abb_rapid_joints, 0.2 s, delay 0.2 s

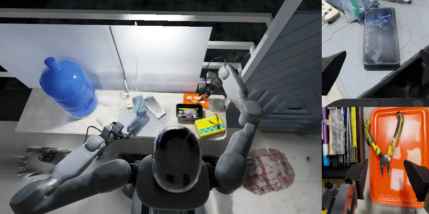R joints 16 60 -61 37 26 -7 -82, 604 -213 81, -13 42 -90, 98 -7 -17, 50. L joints -32 21 100 -130 -54 15 7, 334 290 119, 60 -39 -70, -56 -83 -2, 97. Camera -93 31 1272, 46 3 -89, 4 -100 -1
T_ROB_R: MoveAbsJ [15.8,60.2,-61.5,37.0,26.5,-7.2,-81.6], vmax, fine, tool0;
T_ROB_R: g_MoveTo 49.9;
T_ROB_L: MoveAbsJ [-31.9,20.6,100.3,-129.9,-53.6,14.8,7.1], vmax, fine, tool0;
T_ROB_L: g_MoveTo 97.4;

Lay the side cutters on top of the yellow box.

T_ROB_R: MoveAbsJ [17.1,62.4,-65.6,33.7,29.3,-4.8,-81.7], vmax, fine, tool0;
T_ROB_R: g_MoveTo 51.0;
T_ROB_L: g_MoveTo 98.4;
